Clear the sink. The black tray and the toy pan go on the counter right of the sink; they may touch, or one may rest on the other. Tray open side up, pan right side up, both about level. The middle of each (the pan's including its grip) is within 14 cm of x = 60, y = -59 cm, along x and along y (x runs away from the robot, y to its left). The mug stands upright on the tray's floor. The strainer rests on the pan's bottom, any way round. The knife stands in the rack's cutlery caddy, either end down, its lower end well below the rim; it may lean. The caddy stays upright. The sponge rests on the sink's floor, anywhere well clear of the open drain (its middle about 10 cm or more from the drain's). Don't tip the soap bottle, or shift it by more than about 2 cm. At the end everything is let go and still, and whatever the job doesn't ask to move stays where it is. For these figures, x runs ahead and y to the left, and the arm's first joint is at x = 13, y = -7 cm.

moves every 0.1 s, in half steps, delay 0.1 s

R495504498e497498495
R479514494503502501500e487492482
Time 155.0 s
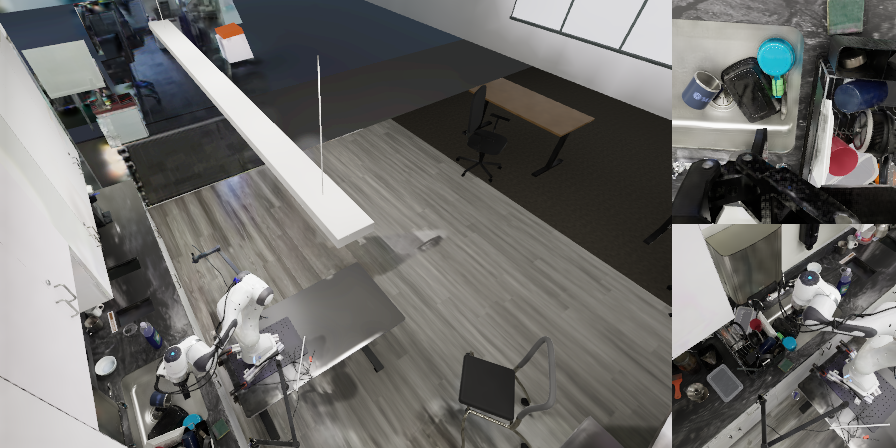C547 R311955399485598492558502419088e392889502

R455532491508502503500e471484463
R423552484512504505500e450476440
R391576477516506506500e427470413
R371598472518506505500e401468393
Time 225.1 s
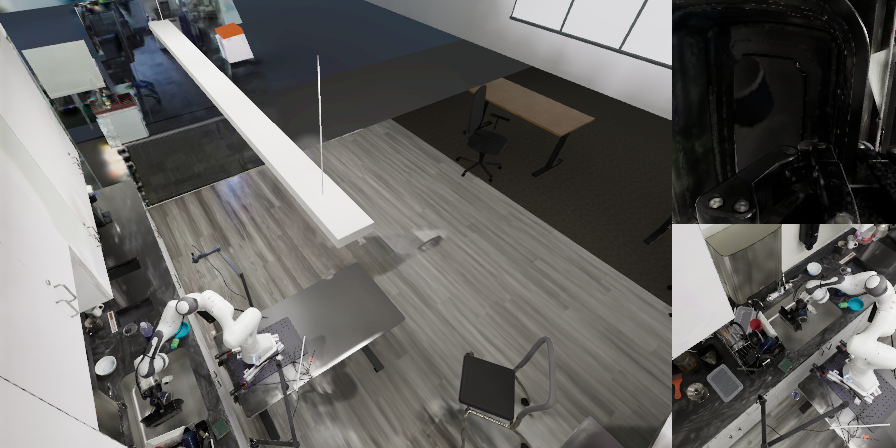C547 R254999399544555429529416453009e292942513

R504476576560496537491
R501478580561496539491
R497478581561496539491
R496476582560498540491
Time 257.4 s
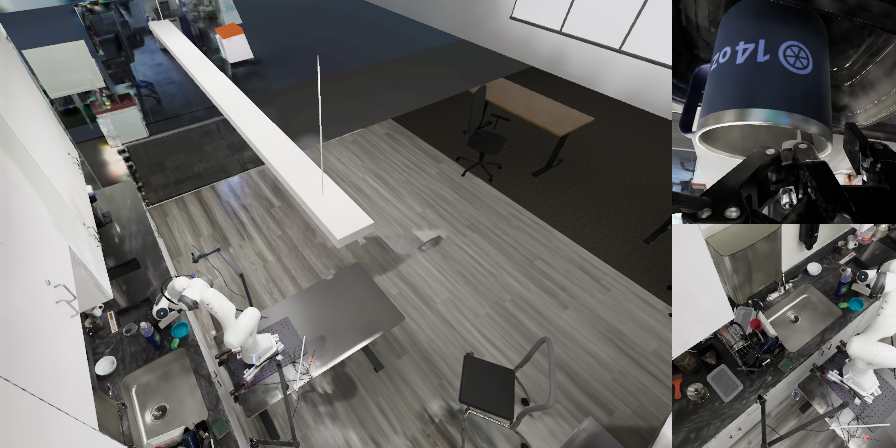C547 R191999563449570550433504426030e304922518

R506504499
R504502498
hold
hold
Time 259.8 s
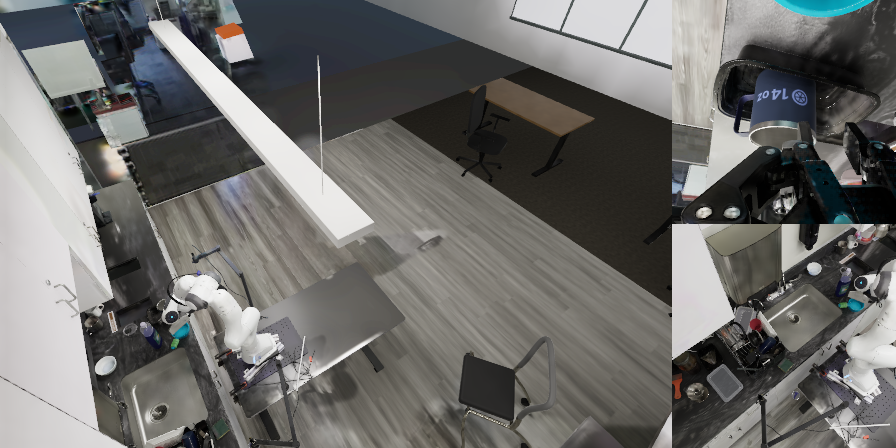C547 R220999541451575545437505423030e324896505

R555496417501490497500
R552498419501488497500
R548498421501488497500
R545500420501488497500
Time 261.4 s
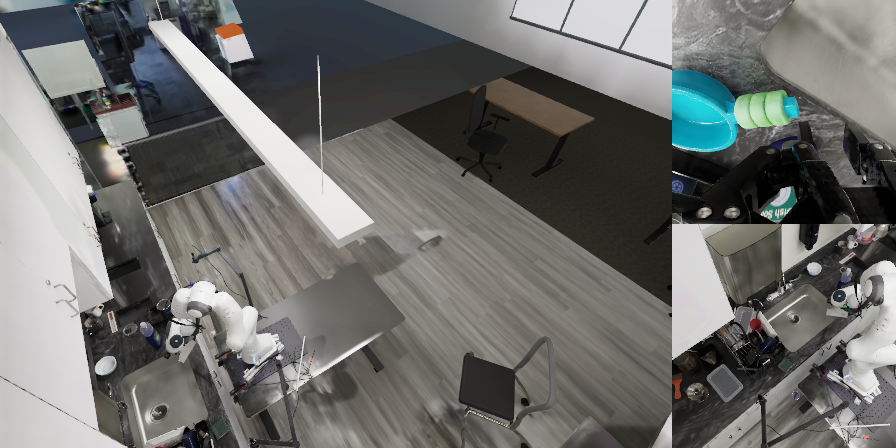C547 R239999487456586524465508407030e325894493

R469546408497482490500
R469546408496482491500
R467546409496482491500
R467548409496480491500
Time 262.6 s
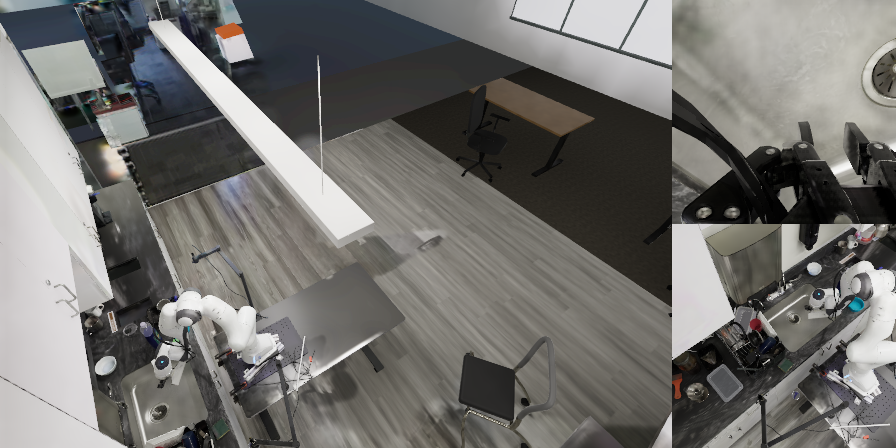C547 R234999447468595507494505400030e306909488

R469548404497482490500
R468548402496482491500
R468550402496484491500
R469550404496484491500
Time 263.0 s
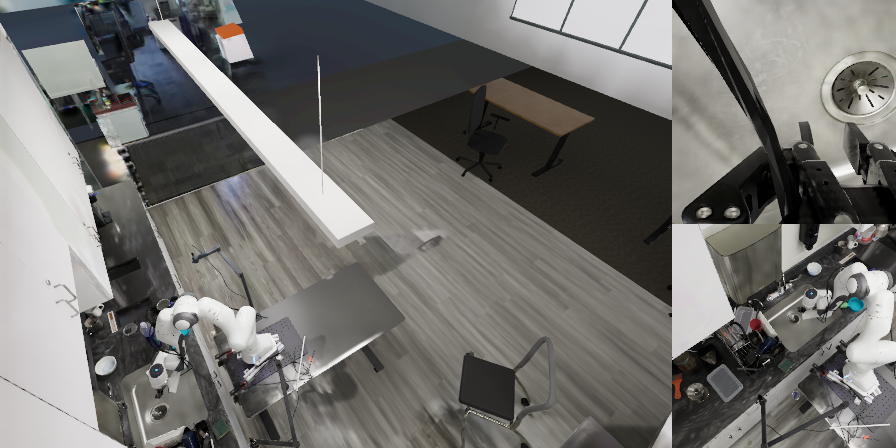C547 R233999434474596502504503400030e300916486

R468560411497486490500
R468566420498488492500
R470556443497492495500
R471558463
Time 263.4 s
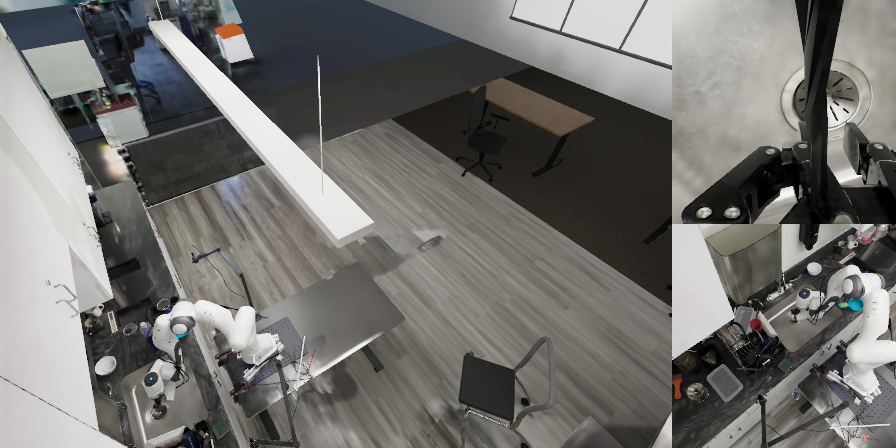C547 R232999422479598498512501401030e294925483

R470556479e474560484
R471552485e479554484
R471546487
R472538485
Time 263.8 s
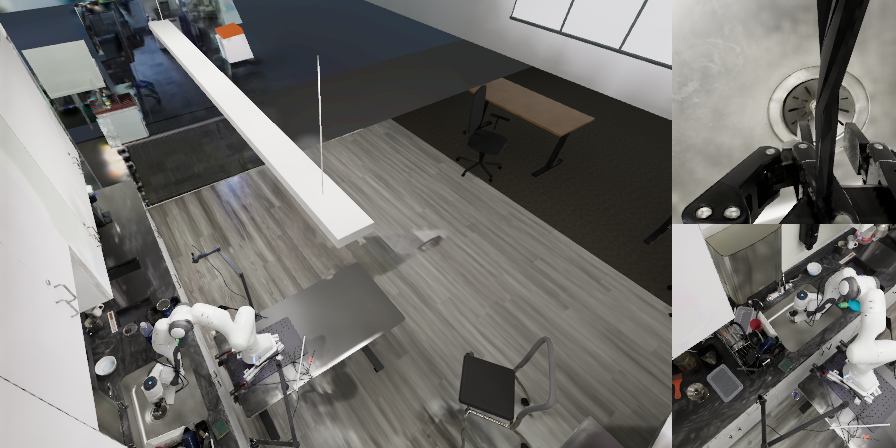C547 R230999420481598498513500401030e290933482

R473532486
R474526488
R475524490
R477522489
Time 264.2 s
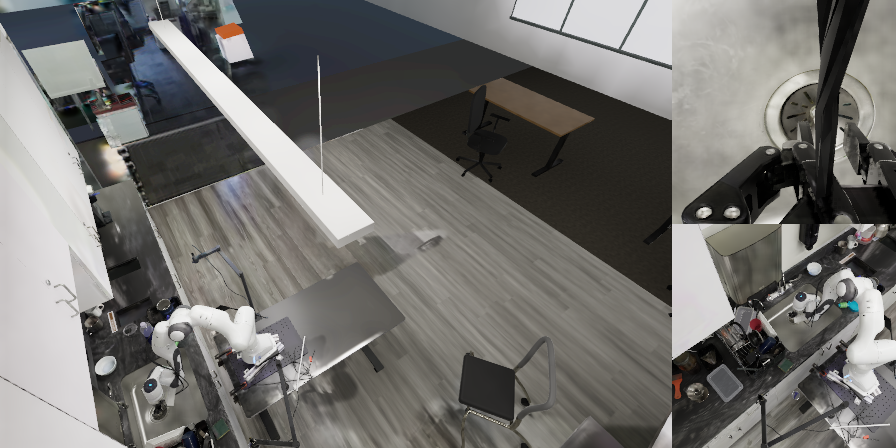C547 R230999419481598498513501401030e289937480

R477522489
R477518489
R480514490
R480508490
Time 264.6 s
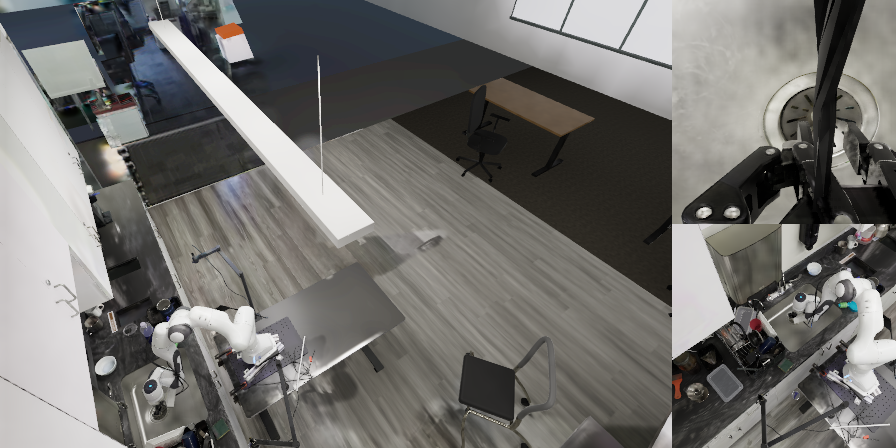C547 R229999419482598498513501401030e288940480

R480504492
R480502492
R480500492
R484502494
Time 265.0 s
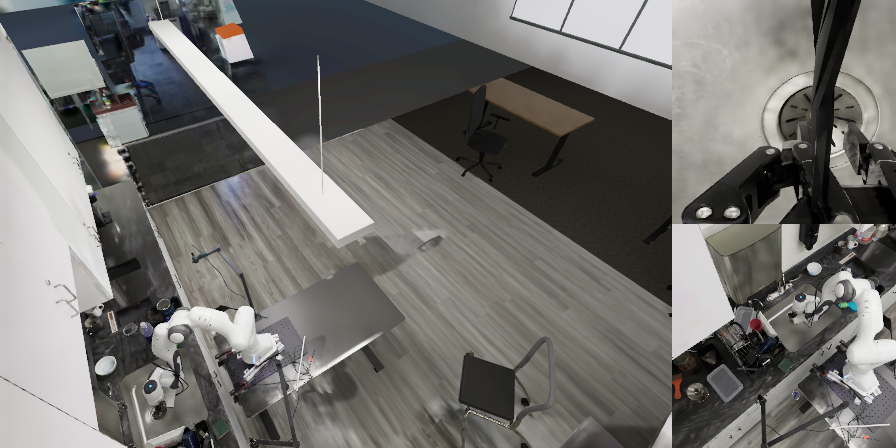C547 R228999419481598498513500401030e288941479

R491502495
R496502497
hold
hold
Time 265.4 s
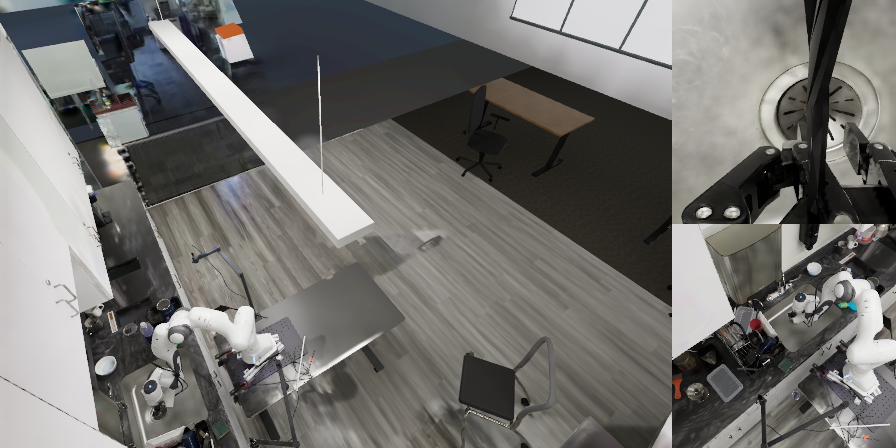C547 R227999418480598497514500401030e288942479

hold
hold
hold
hold
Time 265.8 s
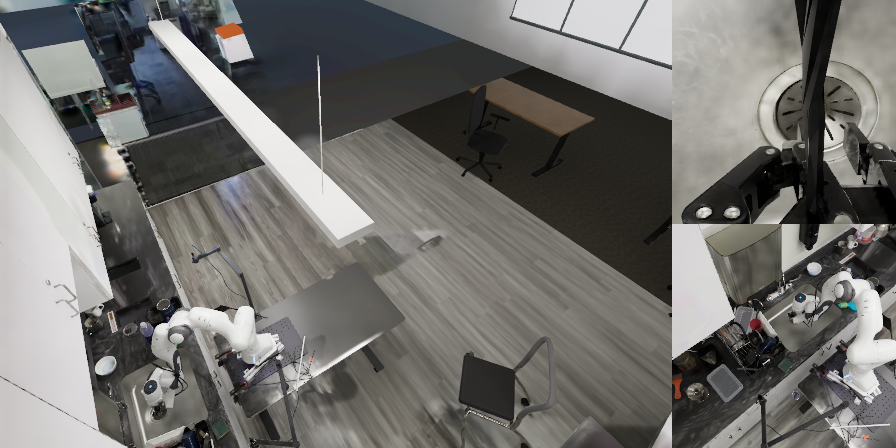C547 R227999418479598497513500401030e288942479

hold
R496516500
R490532498
R485550496
R483560493
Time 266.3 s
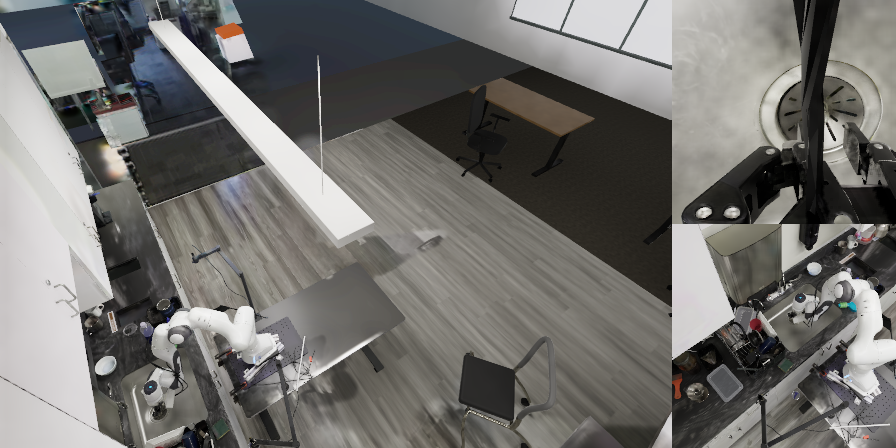C547 R226999418479598498513500401030e287943479

R482560491
R486546489
R487538491
R490532494
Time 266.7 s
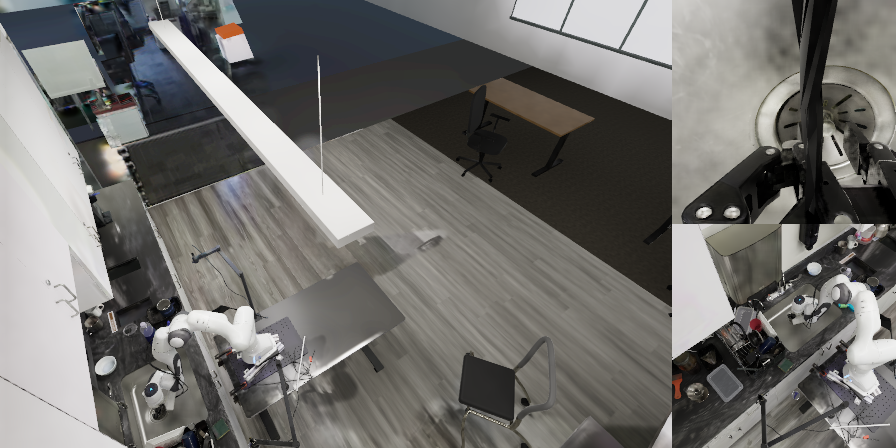C547 R225999418480598498512500401030e286949477

R491528495
R494524496
R494524496
R496524495
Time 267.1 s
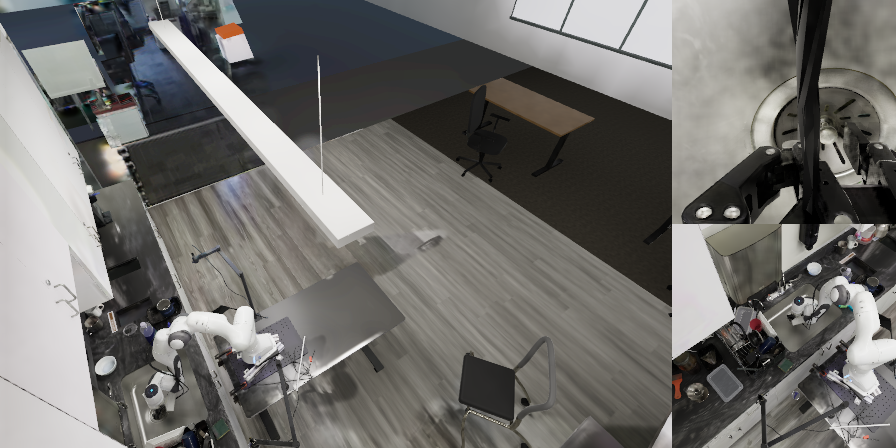C547 R224999417479598498512500401030e285953477

R496524497
R496522497
R496518497
R496512497
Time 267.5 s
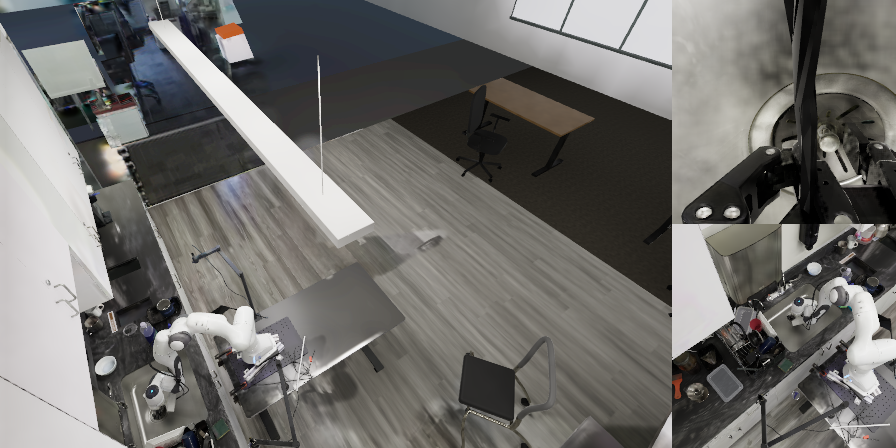C547 R224999417479598498512500401030e285955476

R496508497
R497506499
R499504498
R499504498
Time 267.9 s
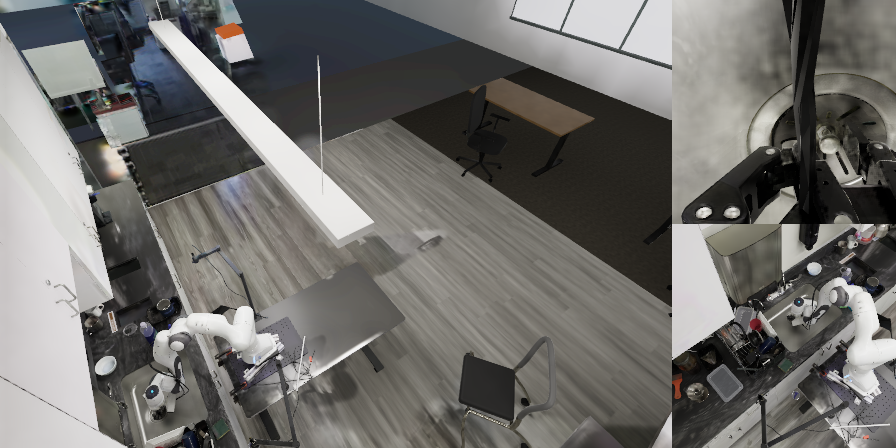C547 R223999417479598498512500401030e285956476

hold
hold
R500502500500498500470
R500500500500498500470
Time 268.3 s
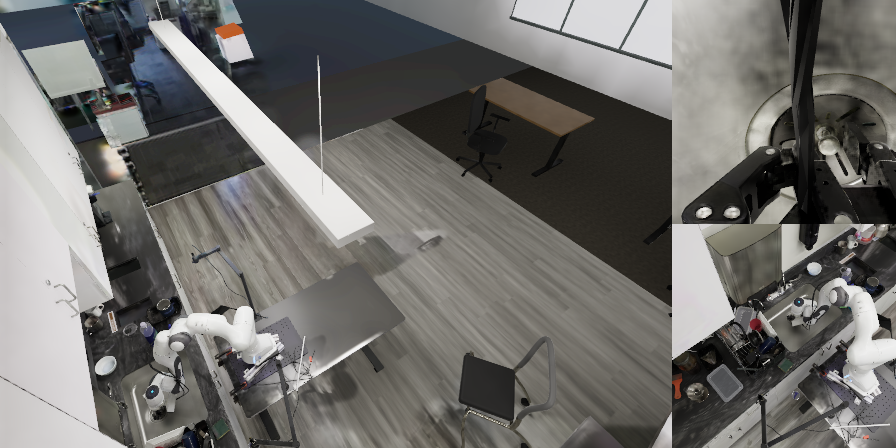C547 R223999417479598497512500401028e285957476

R500500500500498500473
R500500500500498500483
R500500500500498500484
R500500500500498500484
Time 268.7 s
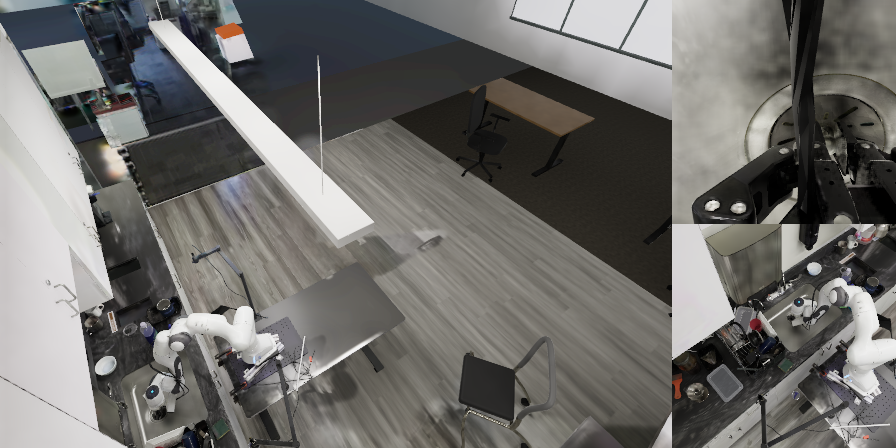C547 R223999417479598497513500401015e285957476

R500478500499500498484
R500456500
R501420506
R504388513
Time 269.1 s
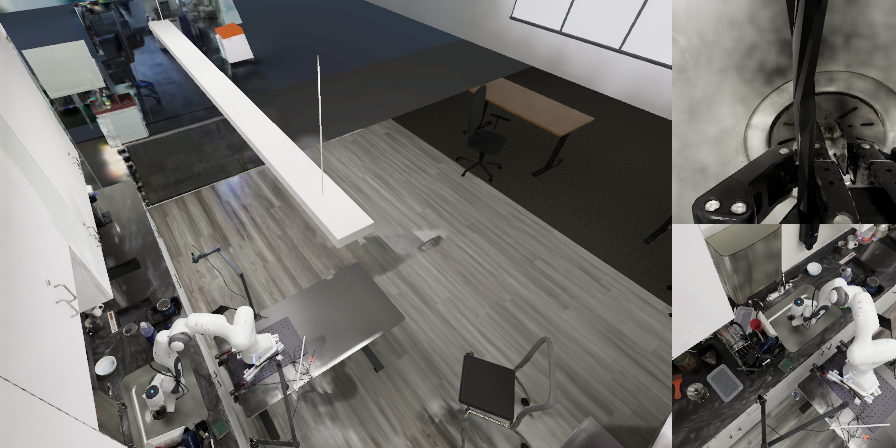C547 R223999416479598497514500401015e285955476

R510374535
R524376559
R539392581506502495490
R549406592505502493490
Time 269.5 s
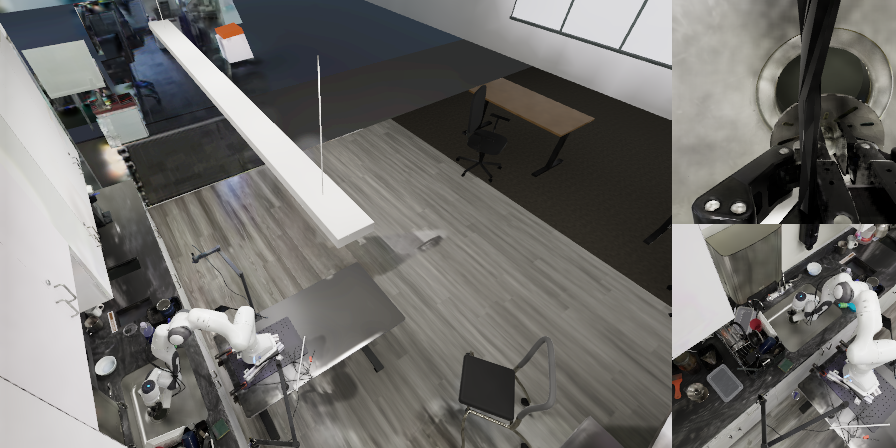C547 R220999419477597495514498401015e286946481

R552414593505502493490
R551416591504502494490
R549414587502502495490
R548414585502502495490
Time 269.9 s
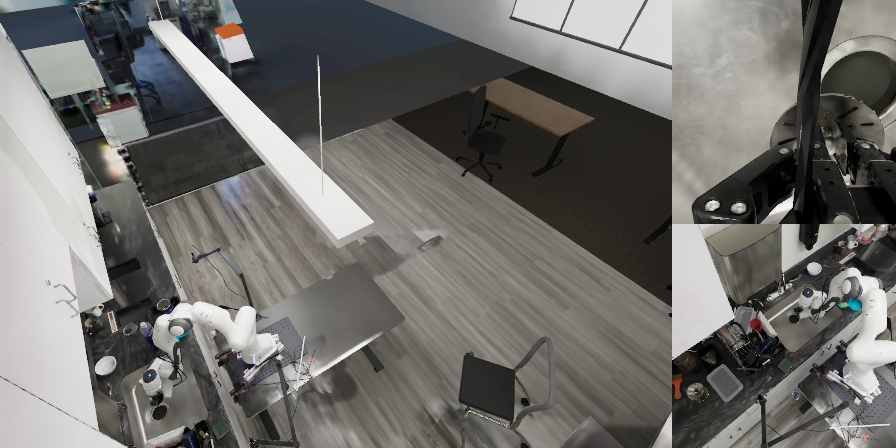C547 R222999431477597496514500401015e290935488

R548412585502502495490
R548412585502502495490
R548414585502502495490
R548414585502502495490
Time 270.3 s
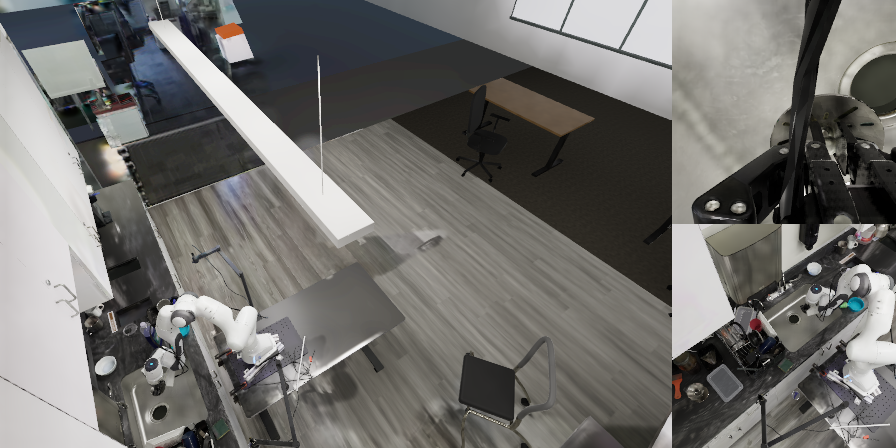C547 R224999442477597496514499401015e295925495

R548416585
R547418586
R547422586
R546426589503504496490
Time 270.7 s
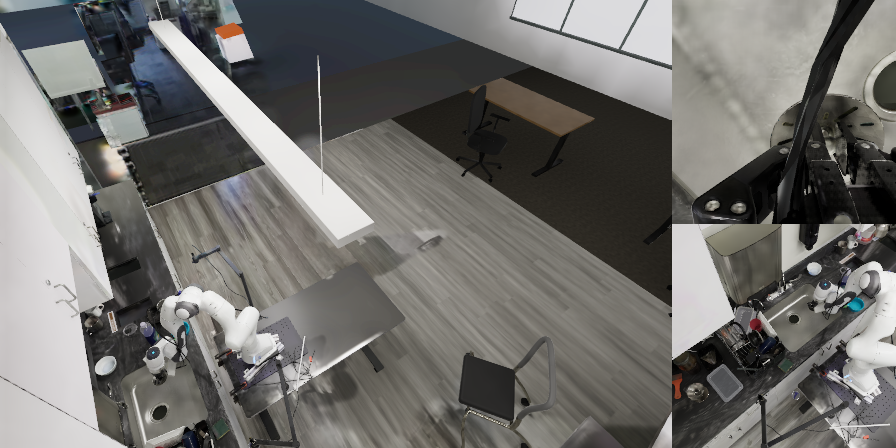C547 R226999454478597496514499401015e302916502

R546430589503504496490
R544432590503504496490
R544434590503506496490
R542438591503506496490
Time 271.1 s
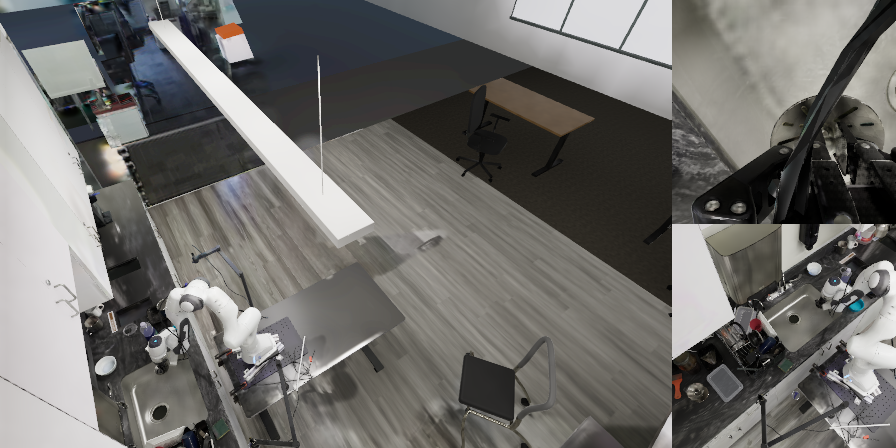C547 R228999467478598496512499401015e309909508

R541442593503506496490
R541446593503506496490
R539450594503506496490
R538452592503508496490
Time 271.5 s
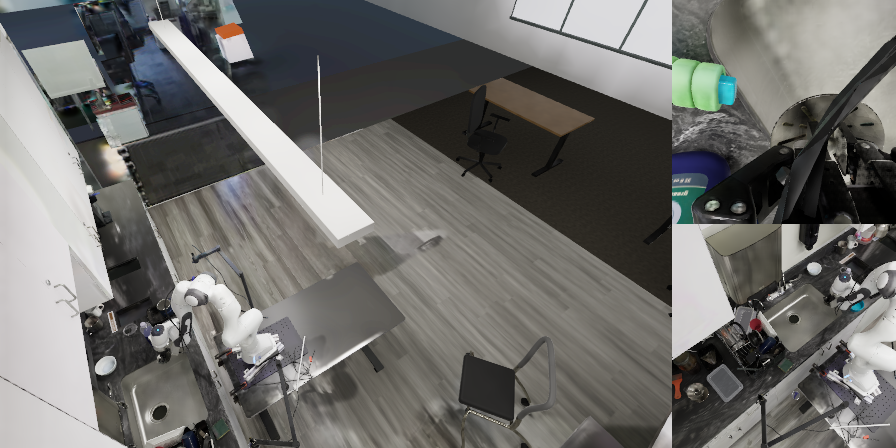C547 R229999481478598497510499400015e317904514

R538456592503508496490
R537460593503508496490
R537464593503508496490
R537466593505508496490
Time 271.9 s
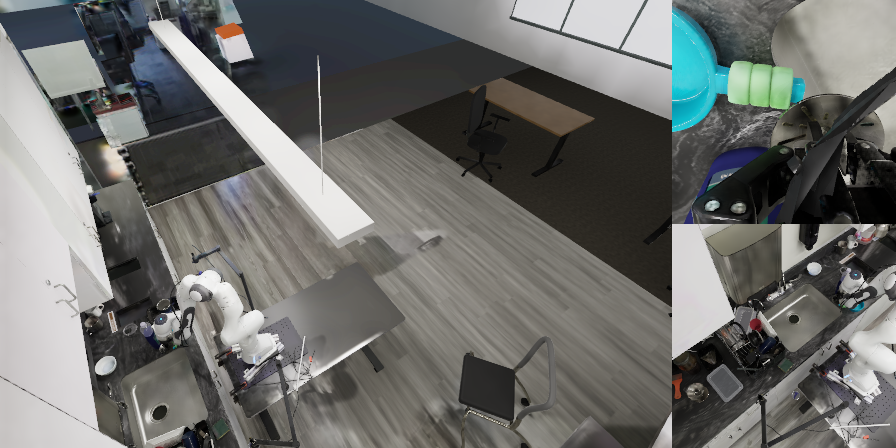C547 R230999495477597497506498400015e324901518

R535468594504510494490
R534470592504510494490
R534470592504510494490
R534472588504508494490
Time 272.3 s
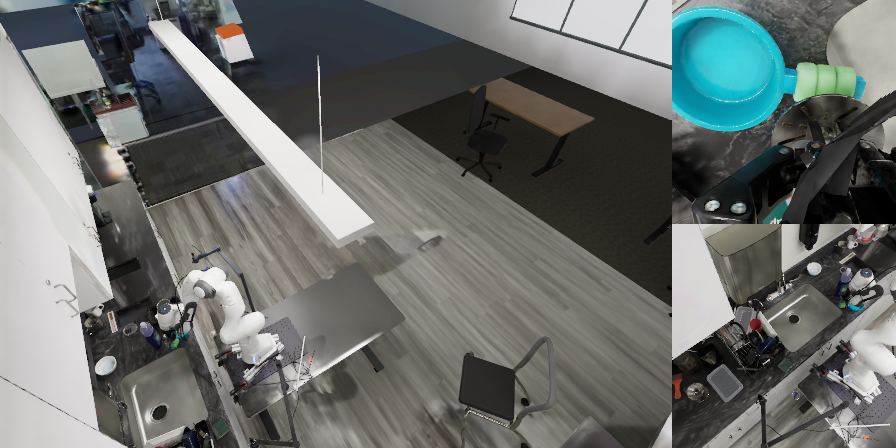C547 R231999510476597498502498400015e330900522

R533476562503506492490
R529480555503506492490
R525482548505506491490
R525484546505506491490
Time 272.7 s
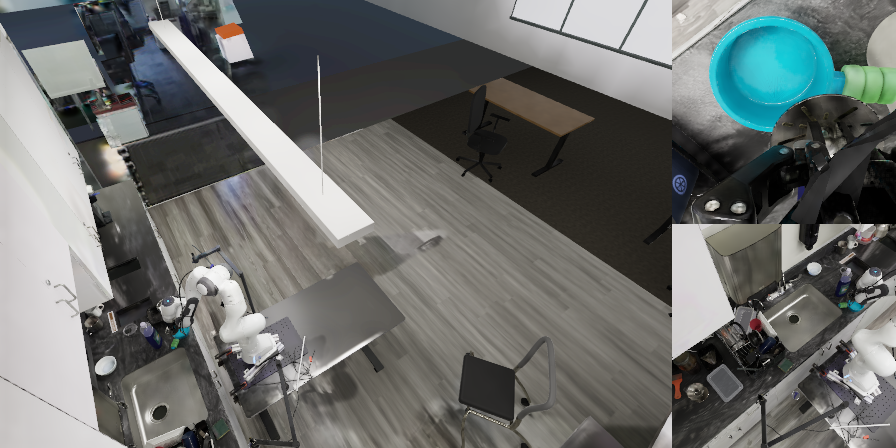C547 R233999521476597498498498400015e334899525

R522484540503504492490
R523490533503504492490
R521498525503502492490e508490489
R520502519503502492490
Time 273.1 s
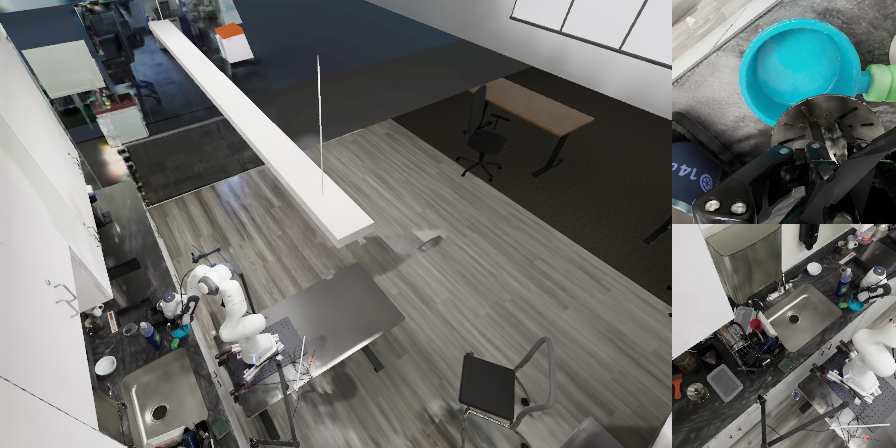C547 R233999527476597500497499400015e336899526

R520506517501502493490
R517508516501502493490
R514510515502502495490
R512508510
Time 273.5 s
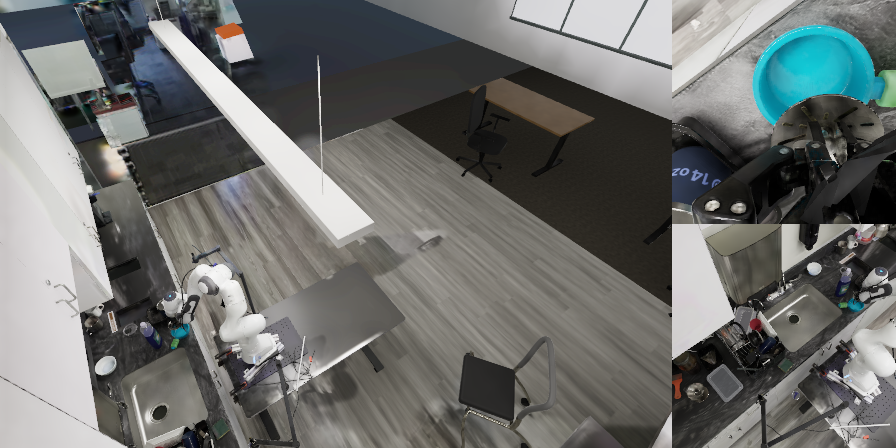C547 R234999530477597500496500400015e336899526

R509506505
R507504501
R506502499
R505502497
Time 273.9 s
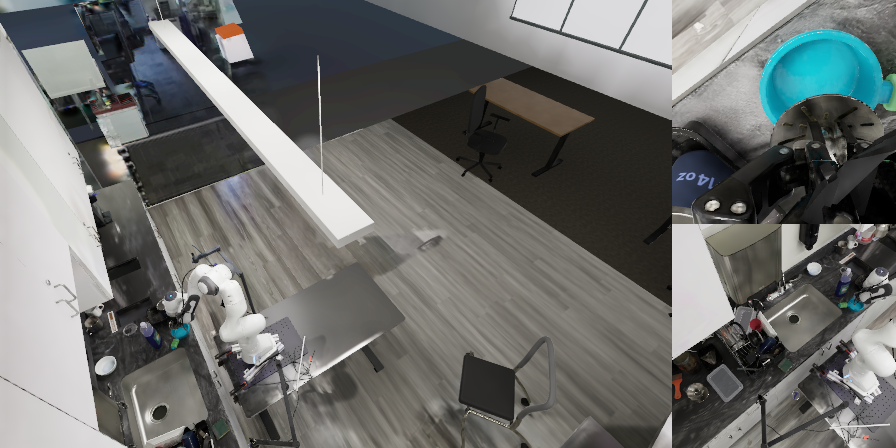C547 R235999532478597501496500400015e336900526

R505502497
R506502499
R506502499
R504500500
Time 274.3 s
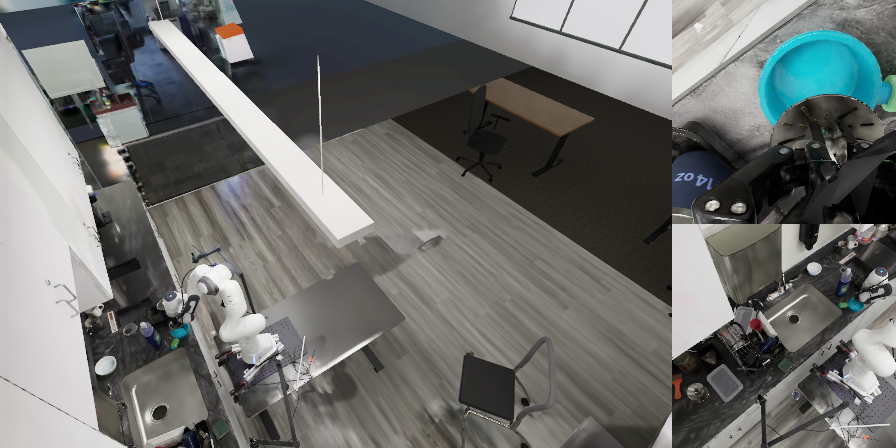C547 R235999531478598501496500400015e336900526

R504500500
hold
hold
hold
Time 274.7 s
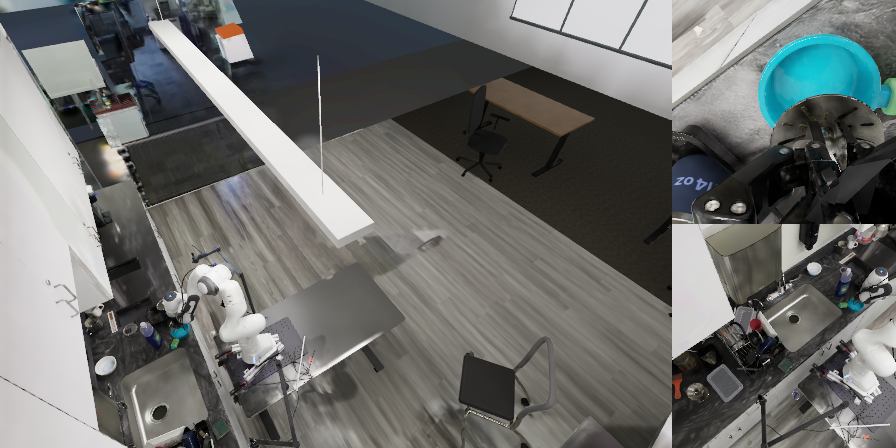C547 R236999531479598501496500400015e335900526

R502512499
R504528498
R504552498
R500568496
R495558494
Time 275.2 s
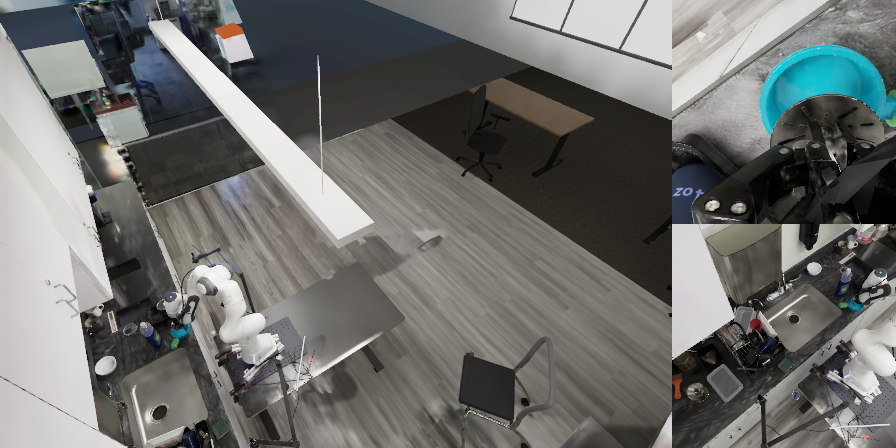C547 R237999532481598502496501400015e334900526

R490558494495502504490
R487554495496502506490
R485552496498502505490
R486542494498504505490
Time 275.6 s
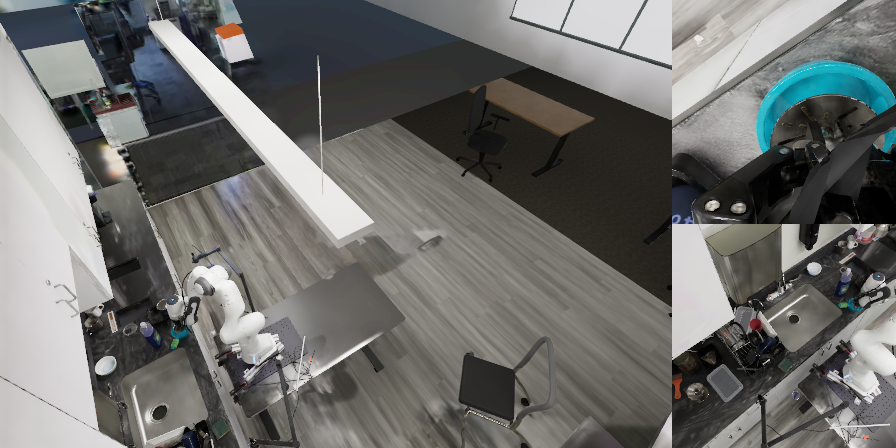C547 R238999532482598501497501400015e329904528

R487536491498504505490
R488532493496504506490
R488528495499502507490
R490528494496502506490
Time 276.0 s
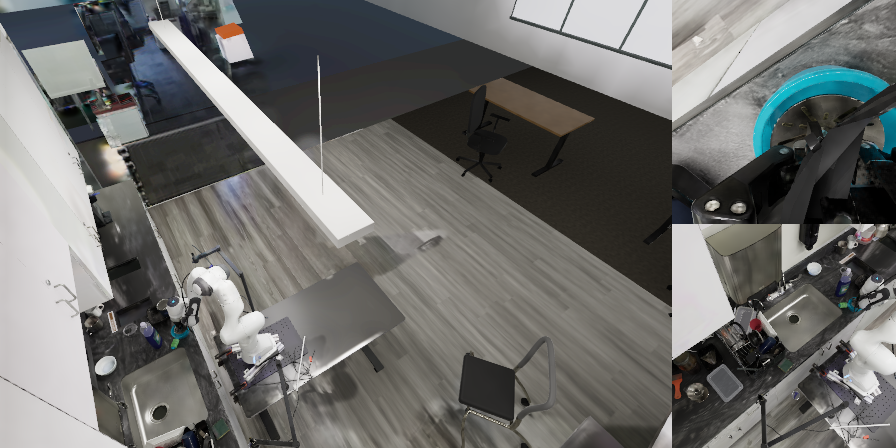C547 R238999532482598501497501400015e326907529

R492528493498504505490
R491528491496504506490
R491526491498504505490
R491520491496502506490
